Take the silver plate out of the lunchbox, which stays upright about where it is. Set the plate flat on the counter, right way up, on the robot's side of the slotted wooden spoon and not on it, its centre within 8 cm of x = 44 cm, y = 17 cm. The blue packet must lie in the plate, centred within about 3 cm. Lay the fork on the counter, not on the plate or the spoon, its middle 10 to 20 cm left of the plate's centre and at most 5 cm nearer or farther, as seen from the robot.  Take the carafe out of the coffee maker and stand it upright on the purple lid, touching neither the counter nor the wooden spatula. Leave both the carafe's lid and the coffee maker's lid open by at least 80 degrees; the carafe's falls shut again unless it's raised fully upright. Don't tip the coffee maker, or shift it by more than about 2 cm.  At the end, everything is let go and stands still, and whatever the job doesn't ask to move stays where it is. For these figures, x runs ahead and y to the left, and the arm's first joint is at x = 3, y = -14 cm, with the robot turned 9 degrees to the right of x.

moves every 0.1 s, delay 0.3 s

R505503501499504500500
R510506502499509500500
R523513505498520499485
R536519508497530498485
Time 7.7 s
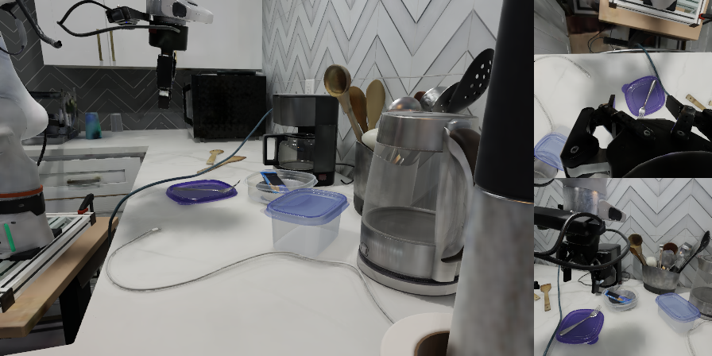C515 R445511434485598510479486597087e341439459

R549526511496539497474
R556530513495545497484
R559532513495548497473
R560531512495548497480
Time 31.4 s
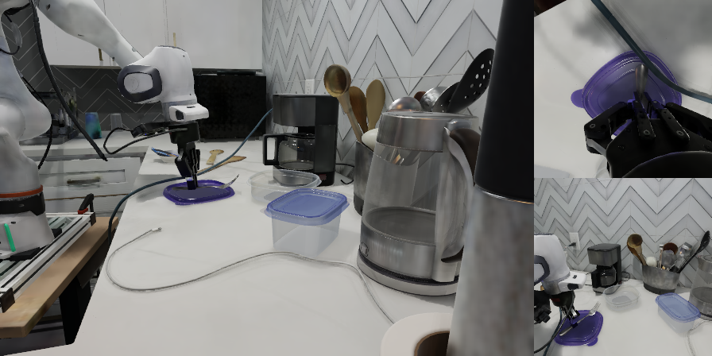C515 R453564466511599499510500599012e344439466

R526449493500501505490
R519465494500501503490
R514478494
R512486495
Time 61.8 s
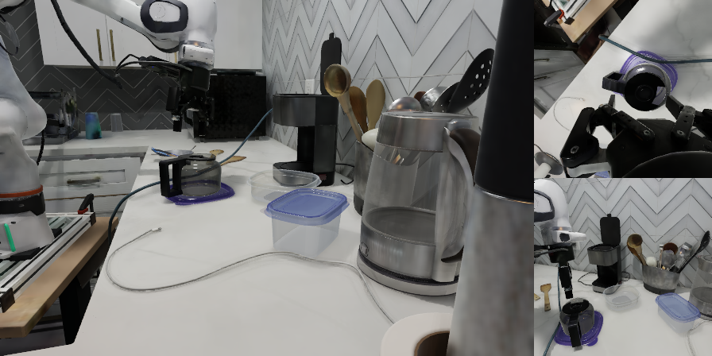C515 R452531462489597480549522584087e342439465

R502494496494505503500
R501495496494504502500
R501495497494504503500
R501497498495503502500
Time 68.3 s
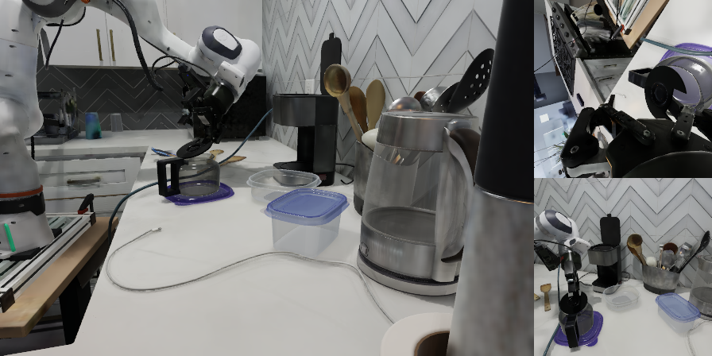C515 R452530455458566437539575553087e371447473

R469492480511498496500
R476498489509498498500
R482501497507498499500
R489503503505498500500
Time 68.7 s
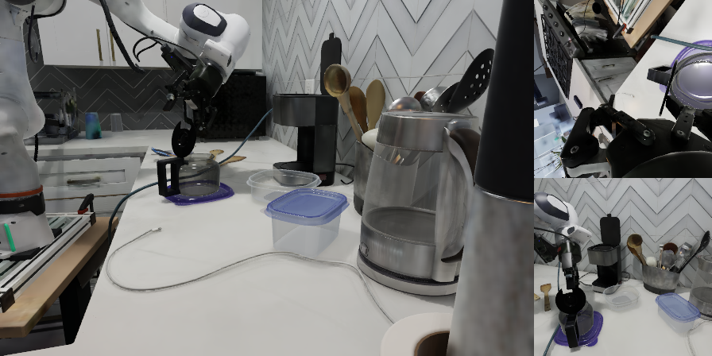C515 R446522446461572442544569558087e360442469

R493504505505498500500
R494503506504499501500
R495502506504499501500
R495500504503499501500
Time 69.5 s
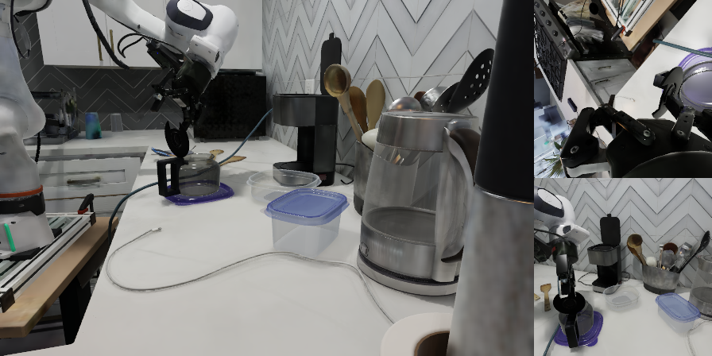C515 R442522444463576446544565562087e352440467

hold
hold
hold
R505495506
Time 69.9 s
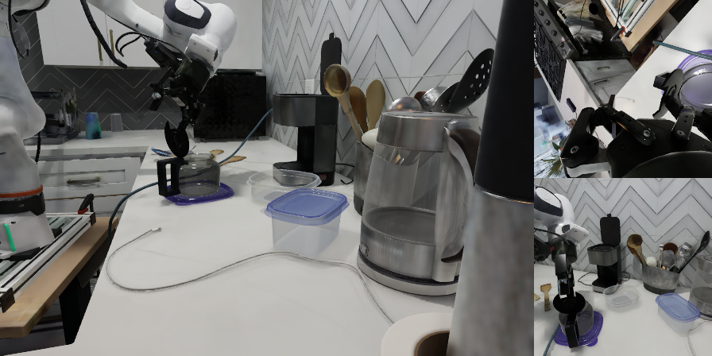C515 R441521444463576447543565563087e351440467

R510490511
R514476516502500498500
R517463519505501497500
R514451516509502495500
R509443511511502494500
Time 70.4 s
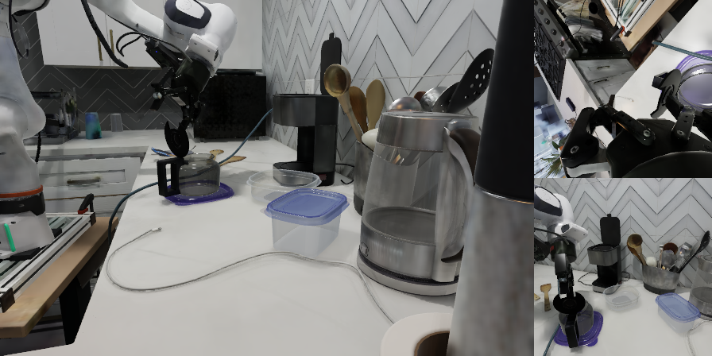C515 R442521445465577447543564564087e351440467

R503450506510502495500
R499460502508501497500
R497476500505501500500
R497488500502501502500
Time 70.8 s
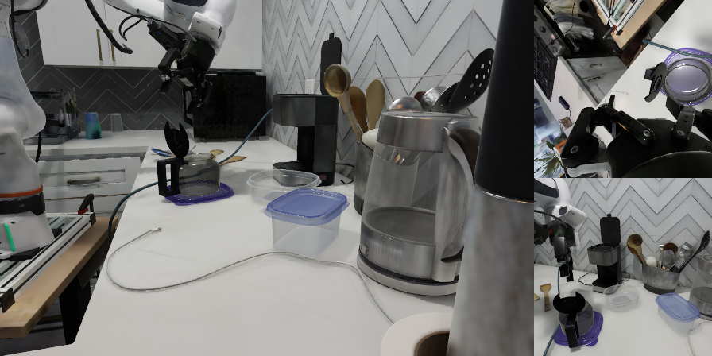C515 R447509450471584453548555569087e350440467

R498495500501502503500
R498498499500502503500
R498498499500502503500
R498498499500502503500
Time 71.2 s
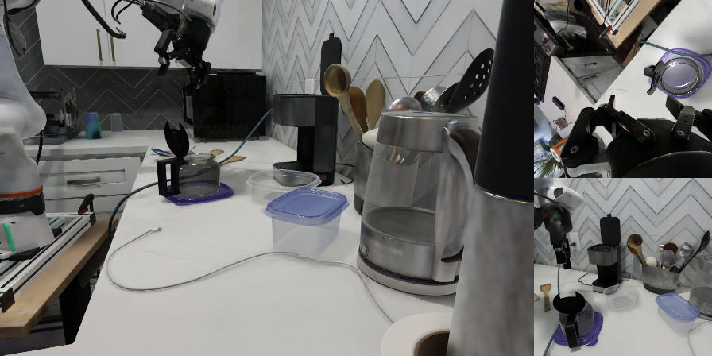C515 R447502450475587458549549572087e346439466

R500498500500502503500
R502498501
R503499501
R503499502
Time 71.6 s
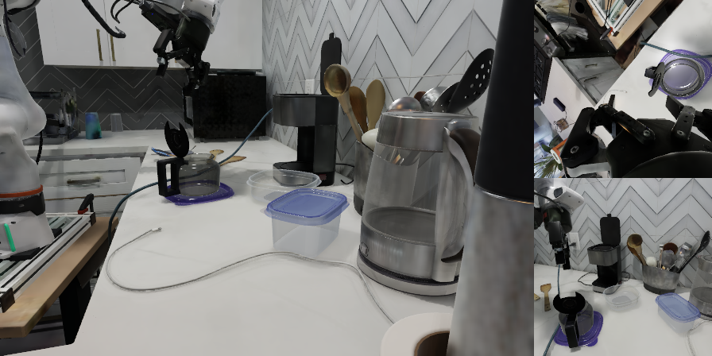C515 R446502450473587458550549571087e346439466

R502500501
hold
hold
hold
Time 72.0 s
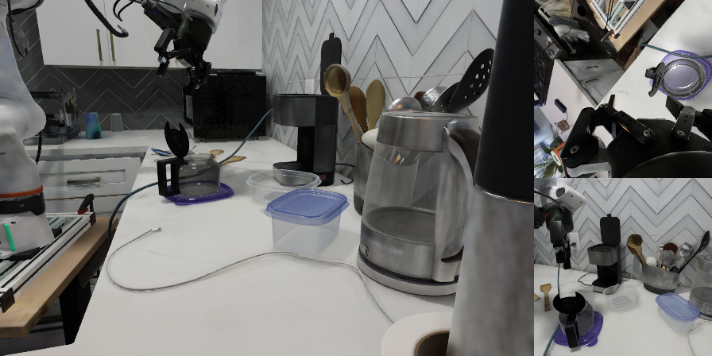C515 R446501450471586459549550571087e348439466

hold
hold
hold
hold
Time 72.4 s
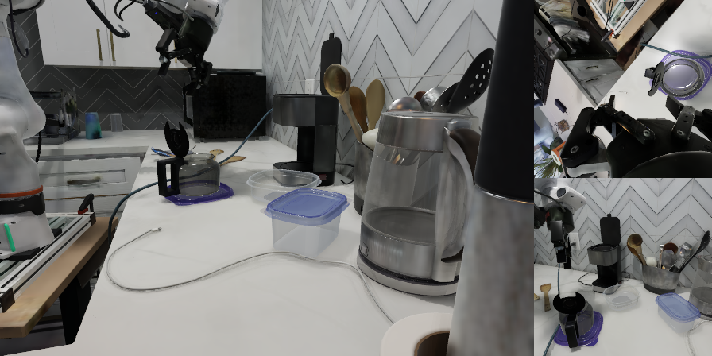C515 R447501450471586459549550571087e349439466

hold
hold
hold
hold
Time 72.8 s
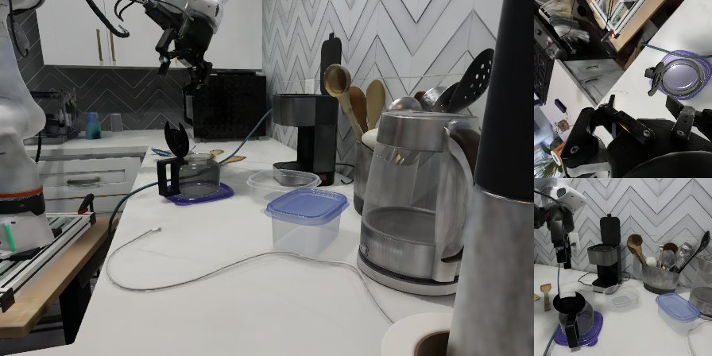C515 R447501450471586459549550571087e349439466

hold
hold
hold
hold
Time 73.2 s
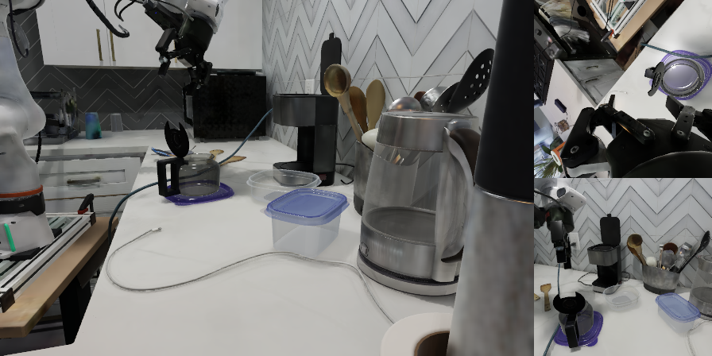C515 R447501450471586459549550571087e349439466

done
